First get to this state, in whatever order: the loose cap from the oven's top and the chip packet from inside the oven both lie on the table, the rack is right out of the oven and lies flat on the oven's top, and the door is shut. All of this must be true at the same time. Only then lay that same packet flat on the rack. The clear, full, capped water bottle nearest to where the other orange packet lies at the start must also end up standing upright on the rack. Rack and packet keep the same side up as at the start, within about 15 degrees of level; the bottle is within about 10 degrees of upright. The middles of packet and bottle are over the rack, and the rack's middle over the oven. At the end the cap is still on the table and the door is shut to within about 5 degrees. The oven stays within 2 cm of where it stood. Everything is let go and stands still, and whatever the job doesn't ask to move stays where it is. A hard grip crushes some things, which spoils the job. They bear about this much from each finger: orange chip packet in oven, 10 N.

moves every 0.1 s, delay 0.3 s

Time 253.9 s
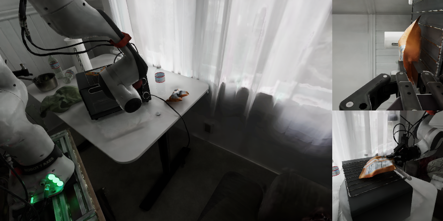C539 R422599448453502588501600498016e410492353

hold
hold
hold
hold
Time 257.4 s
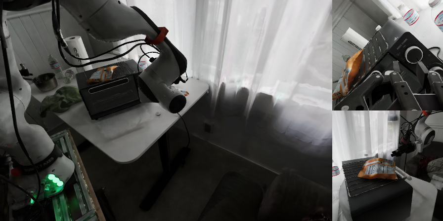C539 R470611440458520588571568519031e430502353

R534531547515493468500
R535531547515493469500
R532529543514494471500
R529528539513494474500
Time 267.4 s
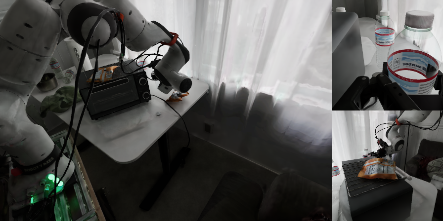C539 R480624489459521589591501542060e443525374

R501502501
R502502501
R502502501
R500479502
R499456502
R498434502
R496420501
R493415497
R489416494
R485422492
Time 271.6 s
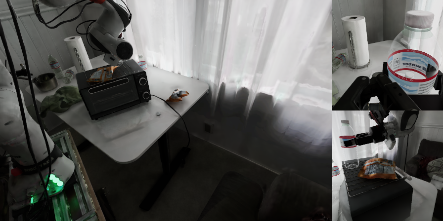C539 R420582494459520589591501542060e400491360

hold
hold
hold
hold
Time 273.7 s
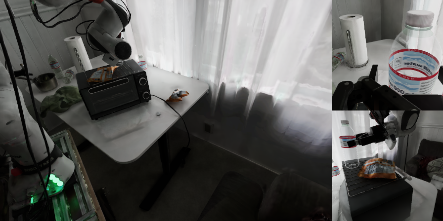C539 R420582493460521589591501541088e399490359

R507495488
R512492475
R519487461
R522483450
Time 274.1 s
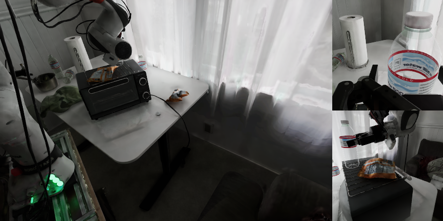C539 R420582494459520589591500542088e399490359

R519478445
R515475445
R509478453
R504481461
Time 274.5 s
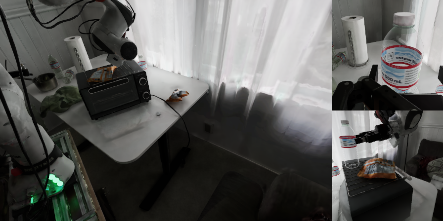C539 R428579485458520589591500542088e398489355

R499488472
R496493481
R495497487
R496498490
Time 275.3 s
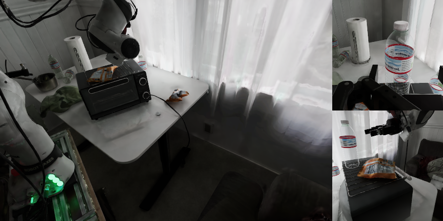C539 R431573473459520589591500542088e390487348

hold
hold
hold
R501501502
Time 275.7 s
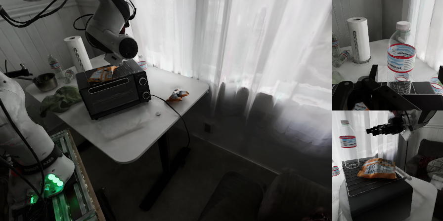C539 R430572471459521589591500542088e388487346

R501501502
R501501502
R501501502
R501501502
R501501502
R501501502
R501501502
R501500502
R501500502
R501499502
R501499502
R501499502
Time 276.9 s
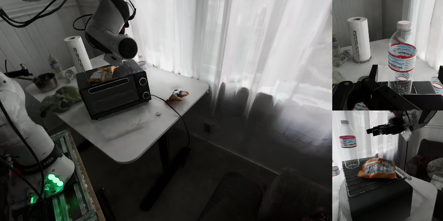C539 R430573471459521589591501542088e388486346

hold
hold
hold
hold
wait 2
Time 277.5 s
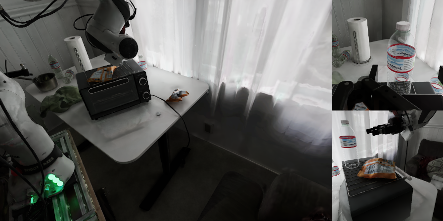C539 R430572472459521589591500542088e388487347

hold
hold
hold
hold
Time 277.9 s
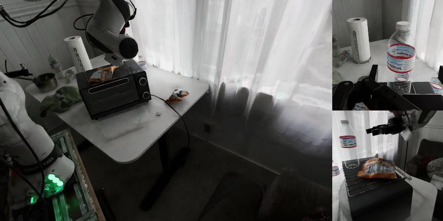C539 R430572472459521589591501542088e388487347

hold
hold
hold
hold
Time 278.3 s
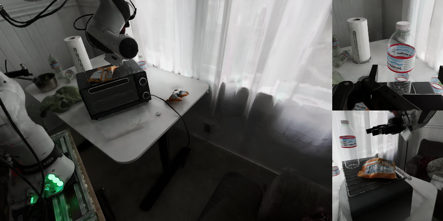C539 R430572472459521589591501542088e388487347

hold
hold
hold
hold
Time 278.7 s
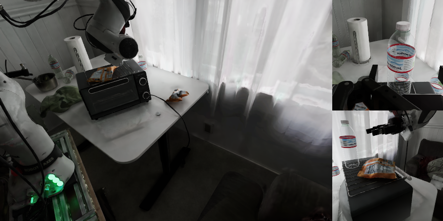C539 R430572472459521589591501542088e388487347

done
